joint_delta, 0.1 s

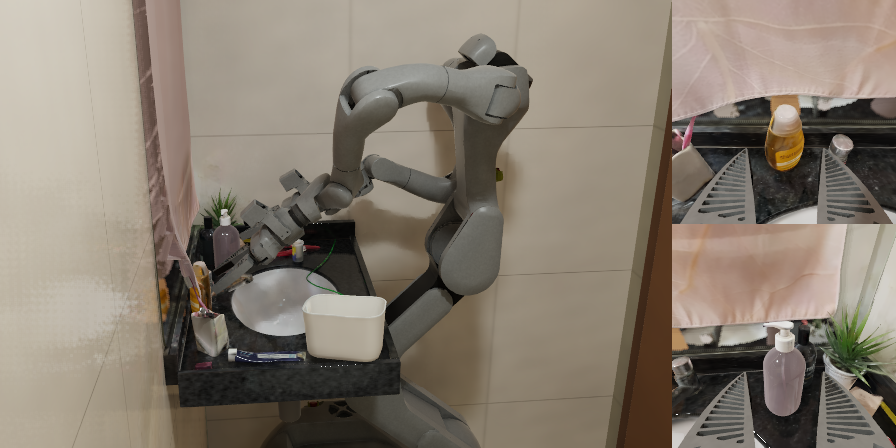R joints -102 6 -15 -130 -3 -49 -19, 580 -154 119, 90 -9 -43, -10 -100 0, 92. L joints -21 23 153 -115 -133 -42 46, 646 132 98, 78 0 -62, 1 -100 0, 90. Camera 534 1786 836, -10 -93 -34, -99 10 0

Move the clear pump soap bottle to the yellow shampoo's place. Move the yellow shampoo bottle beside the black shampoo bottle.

R522512500535497519489502 L517495493535491517482502
